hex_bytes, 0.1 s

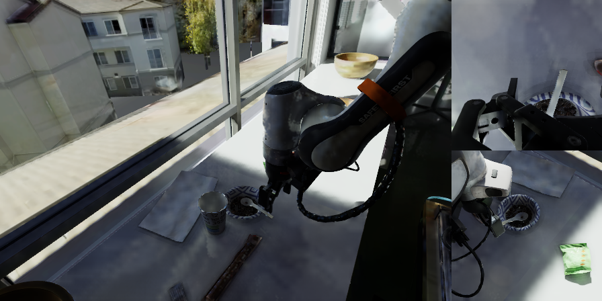R 118 507 468, 3 100 3, -70 4 -72, 87. Camera 613, -4 56 83, 100 7 0

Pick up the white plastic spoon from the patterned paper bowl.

7F980E86B7F280983E01B
